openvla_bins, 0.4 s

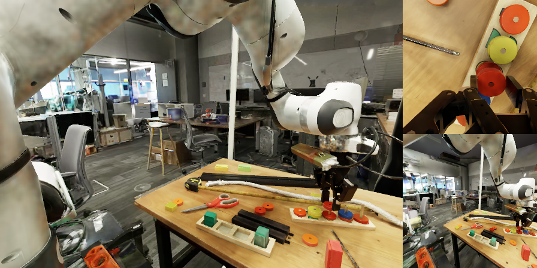R 381 204 589, 3 98 20, -12 -20 97, 35. Camera 395, -3 -98 -21

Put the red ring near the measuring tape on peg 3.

128 130 128 128 128 128 0
